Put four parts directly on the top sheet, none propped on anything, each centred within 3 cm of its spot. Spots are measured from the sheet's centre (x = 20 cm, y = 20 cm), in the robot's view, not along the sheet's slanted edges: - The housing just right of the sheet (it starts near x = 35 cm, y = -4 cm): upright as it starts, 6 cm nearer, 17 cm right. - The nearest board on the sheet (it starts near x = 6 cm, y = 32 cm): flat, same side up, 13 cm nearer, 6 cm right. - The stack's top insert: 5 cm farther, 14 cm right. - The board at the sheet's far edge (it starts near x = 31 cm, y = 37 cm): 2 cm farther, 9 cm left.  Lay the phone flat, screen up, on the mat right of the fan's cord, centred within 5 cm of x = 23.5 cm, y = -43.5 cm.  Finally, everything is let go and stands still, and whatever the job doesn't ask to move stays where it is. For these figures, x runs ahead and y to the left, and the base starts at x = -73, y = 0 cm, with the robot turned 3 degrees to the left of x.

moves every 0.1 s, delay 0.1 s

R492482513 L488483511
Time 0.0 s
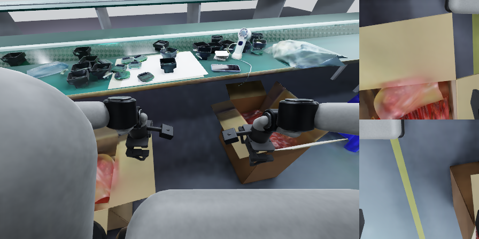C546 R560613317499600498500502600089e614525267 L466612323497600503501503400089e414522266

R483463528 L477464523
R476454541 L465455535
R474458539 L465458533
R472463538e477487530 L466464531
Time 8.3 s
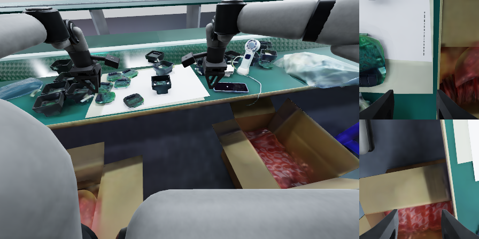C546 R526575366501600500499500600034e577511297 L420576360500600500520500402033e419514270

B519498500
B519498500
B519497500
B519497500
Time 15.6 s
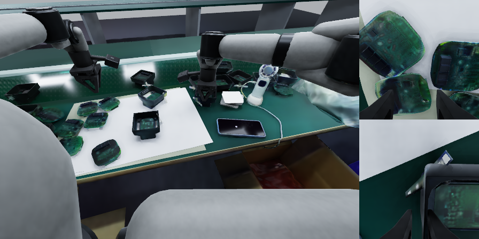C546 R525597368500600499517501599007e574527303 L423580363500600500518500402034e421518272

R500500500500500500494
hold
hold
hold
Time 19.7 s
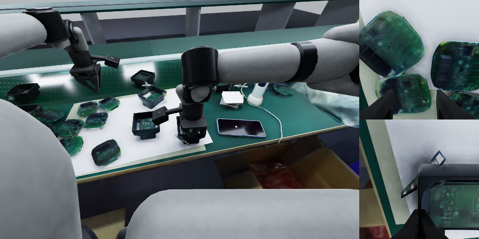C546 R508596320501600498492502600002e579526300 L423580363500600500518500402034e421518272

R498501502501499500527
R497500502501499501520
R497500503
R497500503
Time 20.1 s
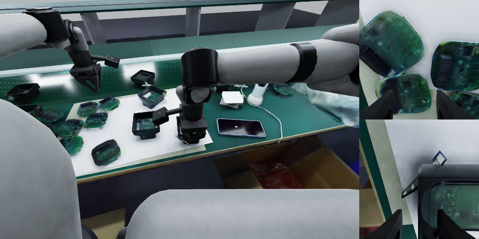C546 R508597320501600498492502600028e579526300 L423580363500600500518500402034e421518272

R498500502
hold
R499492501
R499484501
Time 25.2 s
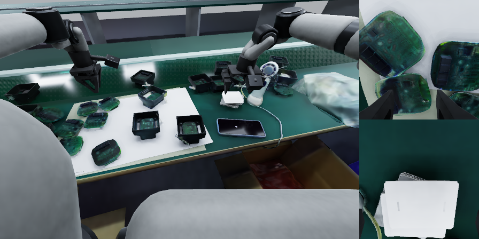C546 R556587366501600500400501500089e588523296 L423580363500600500518500402034e420518272

R498501501
R498500501
R498500500
R498501500
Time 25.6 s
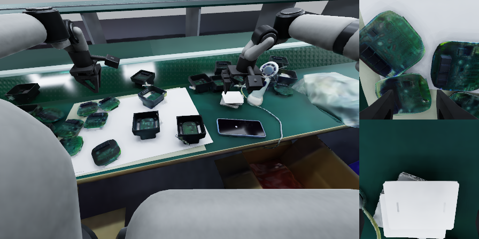C546 R556587366501600500400501499089e588523296 L423580363500600500518500402034e420518272

hold
hold
hold
hold
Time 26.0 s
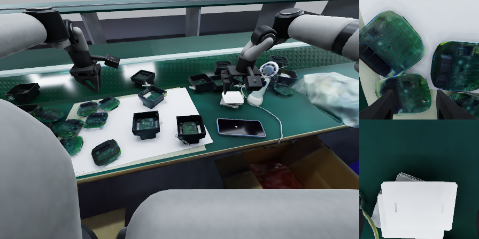C546 R556588366501600500400501499089e588525297 L423580363500600500518500402034e420518272

hold
R501513499500500499500
R501527497500499497500
R500529496
R501523498
R501514500
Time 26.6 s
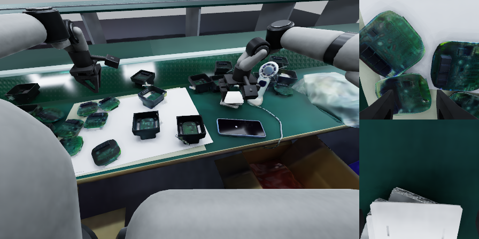C546 R555596365503600500400503496089e589528297 L423580363500600500518500402034e421518272

R500509501
R500505501
R500503501
R500501501500501500495
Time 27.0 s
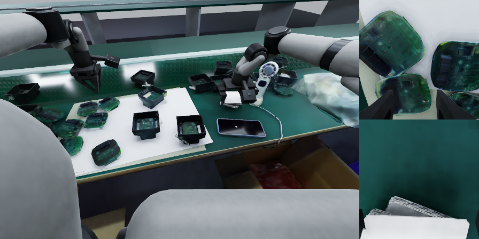C546 R555600365503600500400503496089e589530297 L423580363500600500518500402034e421518272

R501500501500501500495
R501500501500501500492
R501500501500501500492
R501500500500501500492
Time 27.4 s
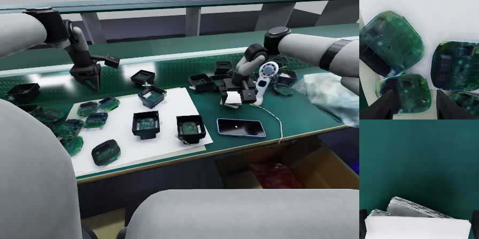C546 R556600365503600500400503497080e589531297 L423580363500600500518500402034e420518272

R501500500500501500492
R501500500500501500492
R500500500500500500492
R499500500500500500495
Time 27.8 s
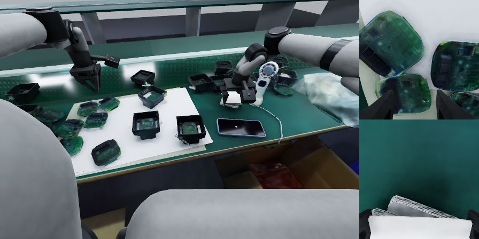C546 R556600365503600500400503498075e589530297 L423580363500600500518500402034e420518272

R500500499500500500506
R500494500
R499488500
R501479501
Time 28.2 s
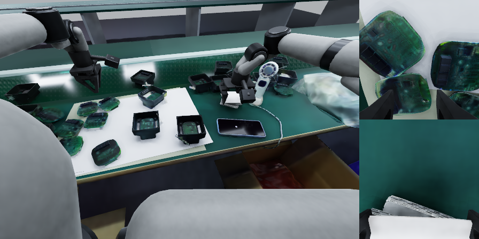C546 R554599365502600500400502498075e589530297 L423580363500600500518500402034e421518272

R503473501
R503482501
R502494500
R502502498
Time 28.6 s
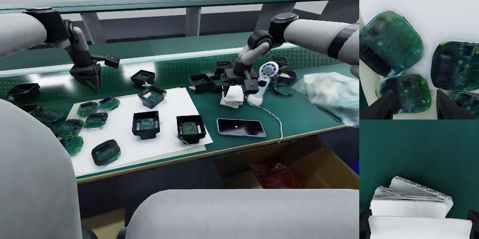C546 R554590366502600501400502498075e588525297 L423580363500600500518500402034e421518272

R503502498
R503502499
R503501499
R502501499
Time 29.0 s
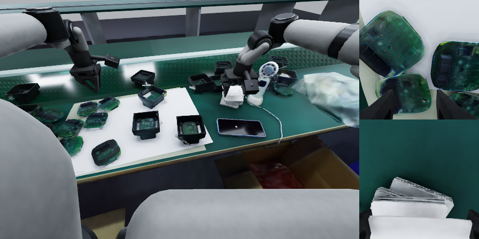C546 R555591365502600501400502498075e588525297 L423580363500600500518500402034e420518272

hold
hold
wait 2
R486500497
R470500495500501500500
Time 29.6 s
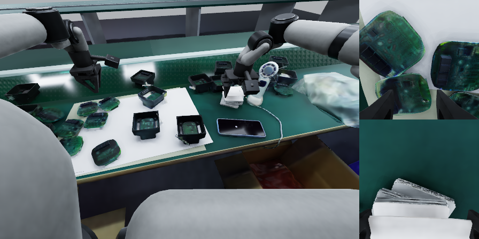C546 R554592364503600500400503498075e588525297 L423580363500600500518500402034e421518272

R461499495501502501500
R472496498
R473496497
R467498496501502501500
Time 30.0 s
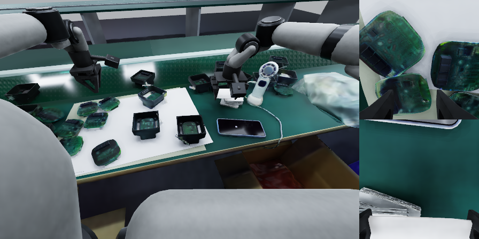C546 R544592363502600500400502500075e587524297 L423580363500600500518500402034e421518272

R460498494501502501500
R471497496
R473497497
R468498496500502500500e485494504
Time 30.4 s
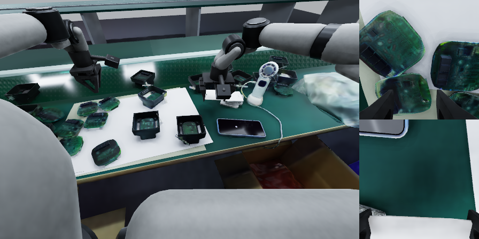C546 R532592361501600500400501503075e583523298 L423580363500600500518500402034e421518272

R460499493e482493505
R469496496
R471496497502501502500
R466499496501503501500
